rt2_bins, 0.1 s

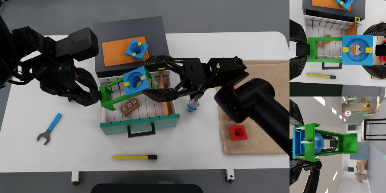R 444 11 326, -16 98 14, -99 -16 0, 64. L 422 137 289, 6 -37 -93, -99 -17 0, 26. Camera 174 -3 850, 39 1 -92, 0 -100 -1

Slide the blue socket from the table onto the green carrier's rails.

0 128 130 127 128 128 128 191 128 128 128 128 128 128 255
